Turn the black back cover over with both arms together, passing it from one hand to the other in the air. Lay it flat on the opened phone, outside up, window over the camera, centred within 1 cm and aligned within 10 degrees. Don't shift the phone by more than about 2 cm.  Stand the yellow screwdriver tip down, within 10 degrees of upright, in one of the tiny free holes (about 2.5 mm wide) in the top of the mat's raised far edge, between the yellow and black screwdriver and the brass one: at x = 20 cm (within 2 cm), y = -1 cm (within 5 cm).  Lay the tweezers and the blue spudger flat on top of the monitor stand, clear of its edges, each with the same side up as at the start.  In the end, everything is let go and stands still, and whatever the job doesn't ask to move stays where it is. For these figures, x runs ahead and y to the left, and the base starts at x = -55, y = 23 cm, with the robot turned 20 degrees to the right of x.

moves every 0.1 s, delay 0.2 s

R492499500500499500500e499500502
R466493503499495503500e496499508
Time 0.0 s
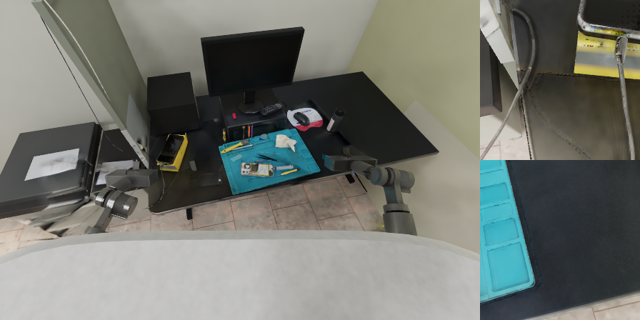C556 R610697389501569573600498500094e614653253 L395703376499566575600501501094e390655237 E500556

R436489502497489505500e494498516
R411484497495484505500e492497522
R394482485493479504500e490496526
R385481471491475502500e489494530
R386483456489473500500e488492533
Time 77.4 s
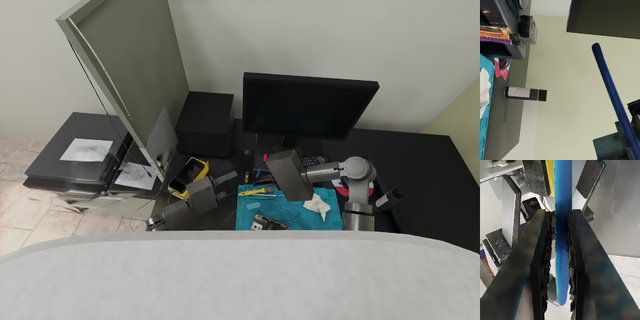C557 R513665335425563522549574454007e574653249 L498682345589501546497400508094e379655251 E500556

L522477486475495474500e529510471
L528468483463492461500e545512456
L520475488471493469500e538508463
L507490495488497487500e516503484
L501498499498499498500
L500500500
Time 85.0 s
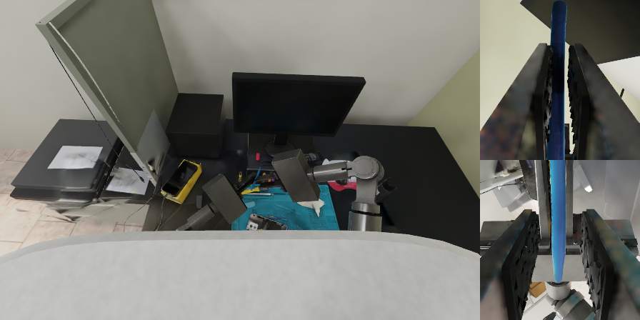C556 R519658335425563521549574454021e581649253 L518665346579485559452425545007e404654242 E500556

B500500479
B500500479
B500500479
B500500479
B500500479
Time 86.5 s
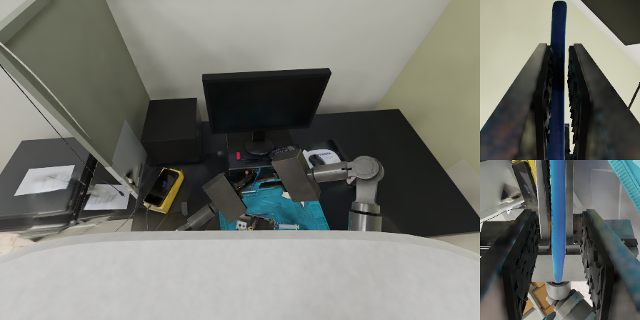C556 R518659334425563521549574454021e580651252 L517666345579485559452425545007e403656241 E500556

hold
hold
hold
R524500499498506500500e507502494
R568501496494518498500e519506482
R576503493493520497500e521506480
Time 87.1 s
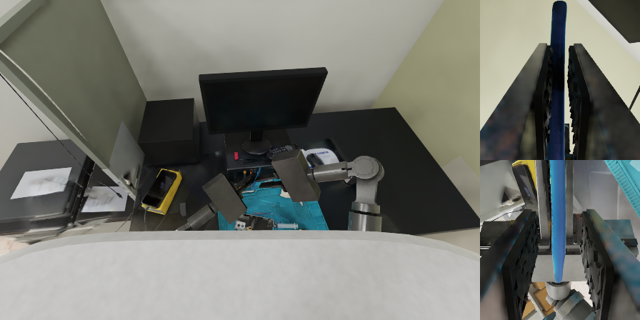C555 R517658339425562521549574454021e579650256 L514666350578485560451425545007e401655245 E500556

R538502495497509498500e510503490
R507501499
hold
hold
hold
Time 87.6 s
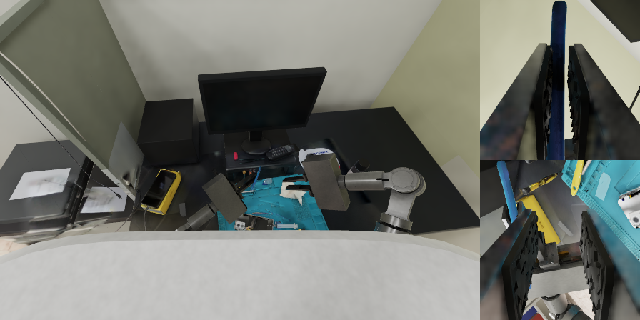C555 R538659337432566531540569440021e585652251 L514666350578485560451425545007e401655245 E500556

R504513498495502499500e501500499
R513546491482507495500e505501497
R525580479469513489500e509502495
R537597466463516484500e512503493
R543595455464517482500e513503493
R541576454470514482500e511502493
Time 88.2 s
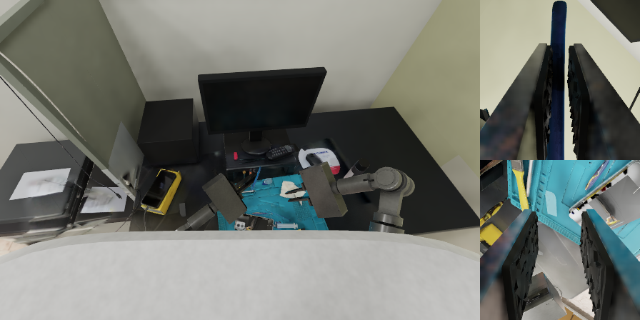C555 R546683331444581516536541416021e586652250 L514666350578485560451425545007e401655245 E500556

R528546468481508488500e507501497
R511516488493503495500e503500499
R502502498
hold
hold
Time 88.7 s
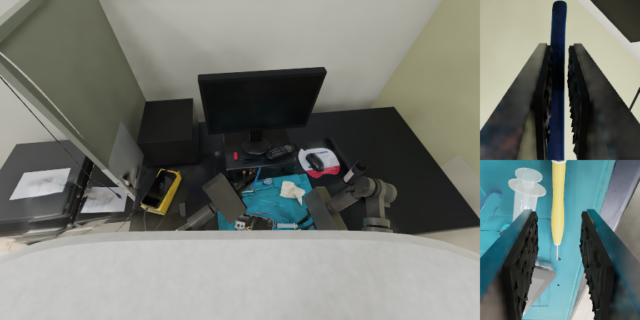C555 R560711315464593490525499403021e591653247 L514666350578485560451425545007e401655245 E500556

hold
L501500501501501501500e499500503
L502501505501501504500e497499507
L503501510502500508500e496499511
L504502514504501511500e494498516
L504503518505501514500e493497521
L503502521505501517500e492496524
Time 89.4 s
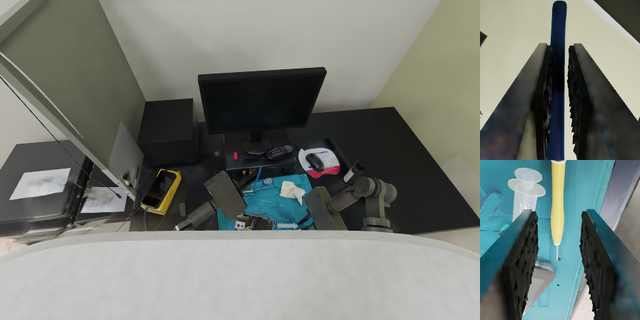C555 R560711315464593490524499403021e591653247 L515667352580491559458420543007e400655248 E500556

L500502521505501519500e490495526
L497502522507501521500e489494527
L494501522506501521500e489492529
L489500522507501522500e488491530
L485500522509501523500e489490529
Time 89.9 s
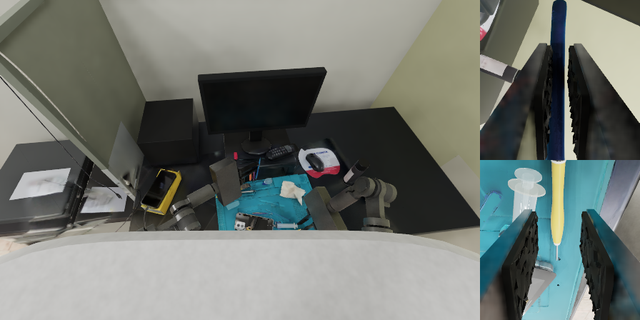C555 R560711315464593490524499403021e591653247 L515668363580513558490407535007e395652261 E500556

L483498519506501521500e490490527
L481498517506501520500e491490525
L480496515505501518500e491490523
L480496513505500516500e492490520
L483497511504500513500e494492516
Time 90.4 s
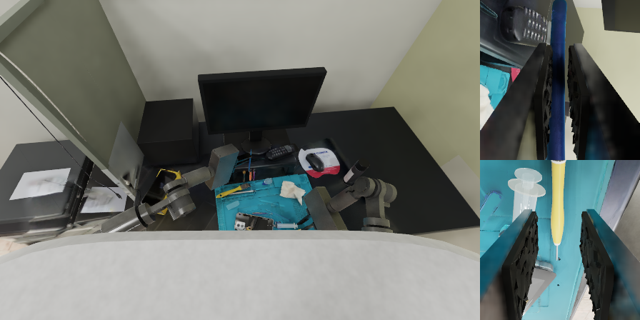C555 R560711315464593490524499403021e591653247 L507668373571538559530407523007e390648275 E500556

L487497508503500510500e496494512
L492497505501500505500e497496507
L496499503e498498503
L499500502
hold
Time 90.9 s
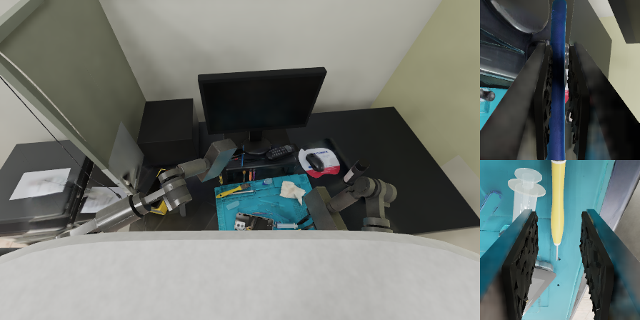C555 R560711315464593490524499403021e591653247 L500667376564547560546413519007e387644281 E500556

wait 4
L498506504502499505500e505501500
L495522514505499516500e520501503
L489538524508499529500e536500506
L483542528509499538500e549497508
L479537526508500544500e557494509
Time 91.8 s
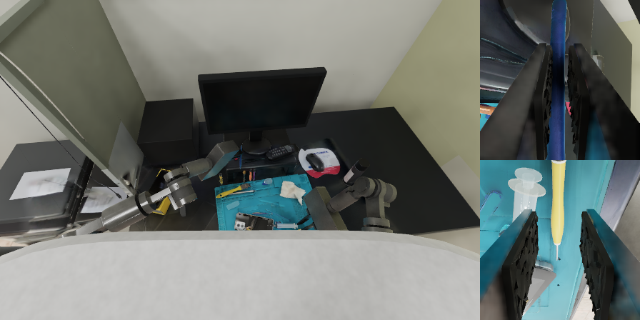C555 R560711315464593490524499403021e591653247 L498674380554555564562423514007e393644283 E500556

L476525520506501545500e558490508
L477511512504501541500e552488506
L482500506502501532500e541488504
L490496502501501519500e525492502
L497497501500500506500e509497501
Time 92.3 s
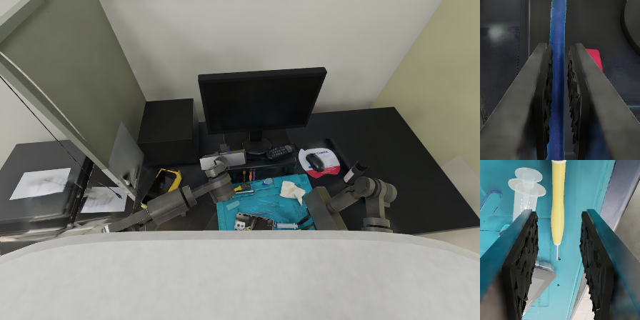C555 R560711315464593490524499403021e591653247 L485689391503571570599489507007e420640287 E500556

hold
hold
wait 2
L503504506e504497503
L510513518e512489511
L513519525e517483517
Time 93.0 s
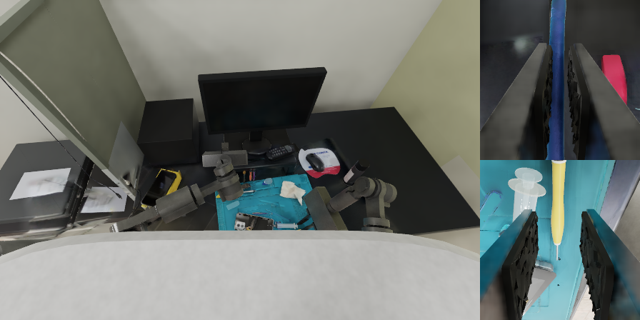C555 R560711315464593490524499403021e591653247 L483688392495571570600500506007e426638288 E500556

L510515519e513486514
L505504508e506494506
hold
hold
hold
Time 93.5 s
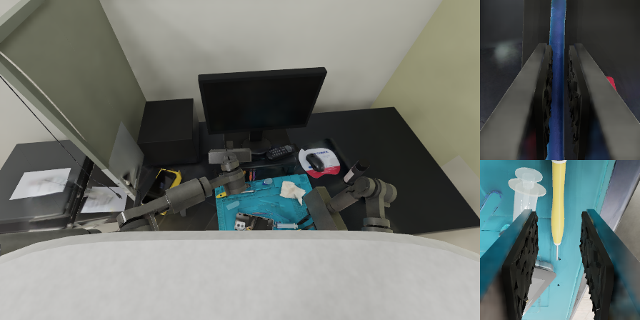C555 R560711315464593490524499403021e591653247 L487695399495571570600500506007e431633293 E500556

hold
L500503505500500500490
L501505509
L501504510
L501503509
L501503507
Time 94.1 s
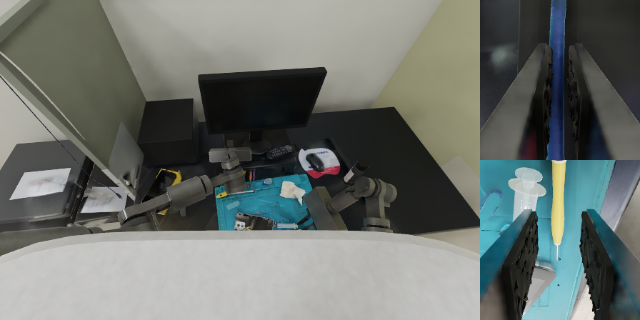C555 R560711315464593490524499403021e591653247 L487696402495571570600500506007e432631295 E500556

L501503507
L501501505
L501499502500500500518
L500500500500500500518
L500500500500500500506
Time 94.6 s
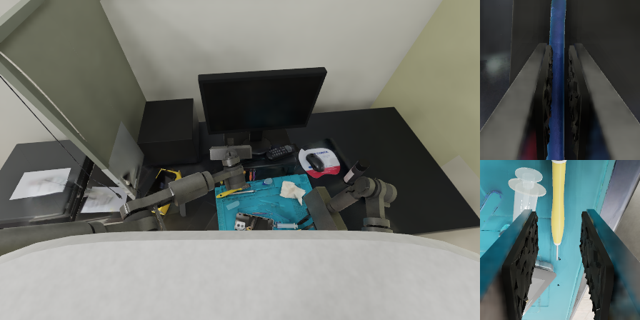C555 R560711315464593490524499403021e591653247 L488697405495571570600500506012e434629297 E500556

hold
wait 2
L500496496
L500491492
L499493494
L499494494500500500540e493503500
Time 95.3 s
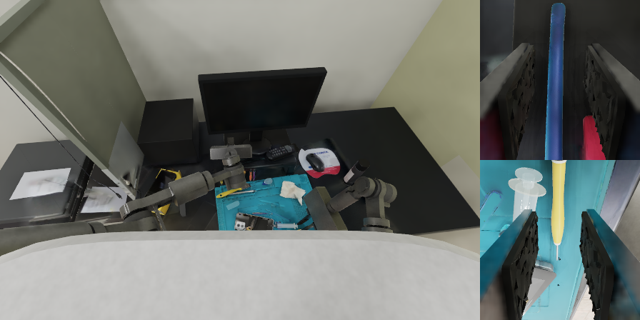C555 R560711315464593490524499403021e591653247 L488695405495571571600500507024e433629297 E500556

L499491493500500500540e493504499
L499492495500500500526
L500498498500500500506
hold
hold
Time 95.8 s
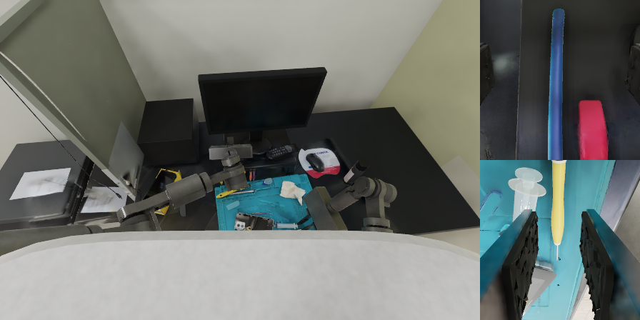C555 R560711315464593490524499403021e591653247 L488691402496571571600500507069e431631296 E500556

hold
L499499499e498501500
L499497499500502499500e493503499
L499494498499505498500e485507498
L499491496499508497500e478509498
L500487493499510496500e472511497
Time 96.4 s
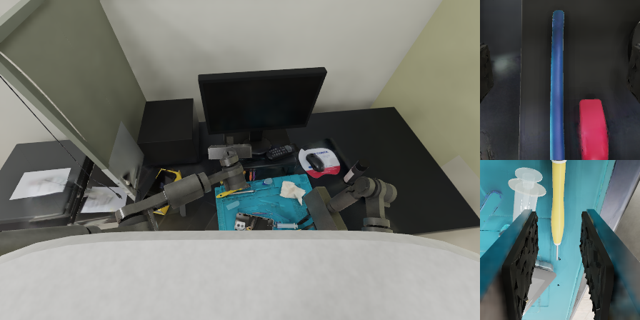C555 R560711315464593490524499403021e591653247 L488690401498571571600499504069e428632295 E500556

L499483489499512496500e467511496
L500477486501514495500e464511495
L500474481502516495500e461511494
L500470476502517495500e460509494
L501467472503517495500e461507493
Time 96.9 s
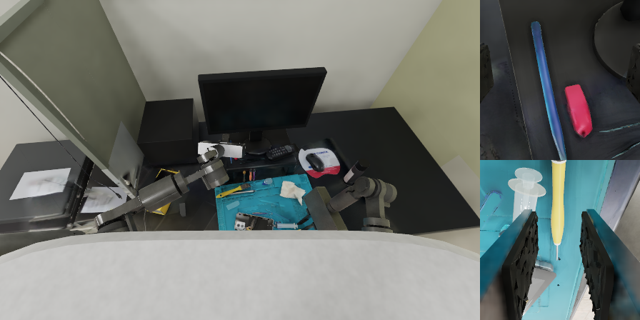C555 R560711315464593490524499403021e591653247 L488680396520570569598491481069e412637293 E500556

L501466469504517496500e463505493
L500467468504517496500e466503493
L499469469504515497500e470502493
L499473472503512497500e476501495
L500480478503510498500e482500496
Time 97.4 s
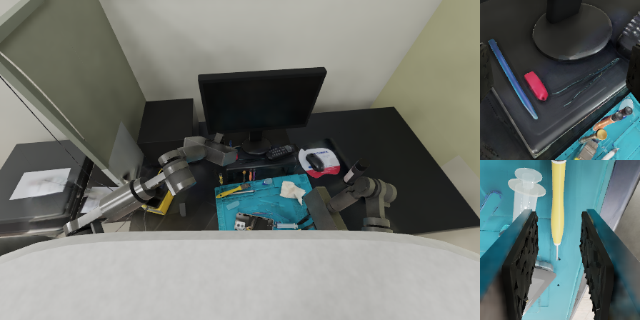C555 R560711315464593490524499403021e591653247 L490661380547563562585487449069e393641289 E500556

L499488487502506499500e489500497
L500497495e496500499
hold
hold
hold
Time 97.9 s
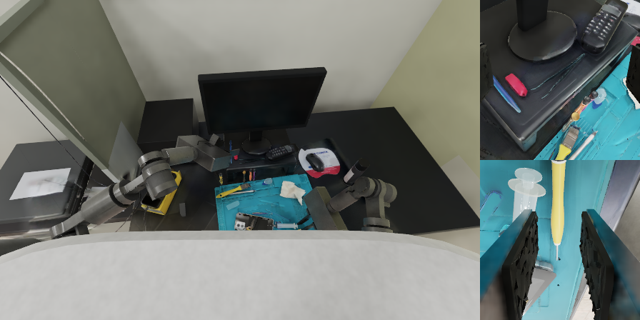C555 R560711315464593490524499403021e591653247 L490653372556559558578487439069e386641287 E500556

hold
L499502500e499501499
L498506500501501499500e495502495
L497513500502502499500e490503491
L495520499502503499500e486504487
L493524497503504498500e482505483
L490528496504504497500e478505479
